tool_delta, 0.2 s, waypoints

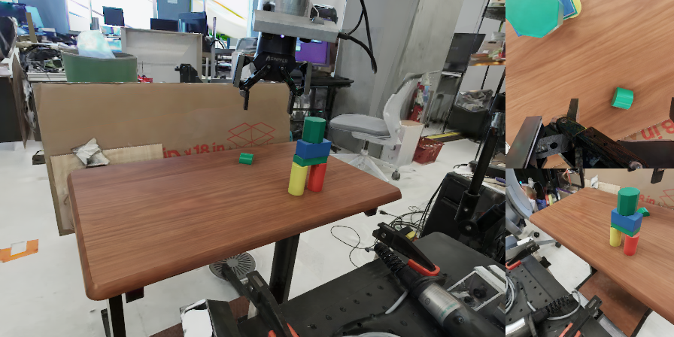R 42 139 612, -3 100 2, -99 -3 -12, 83. Camera 273, 4 40 92, 100 -9 0

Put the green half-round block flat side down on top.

R469511540504502513501
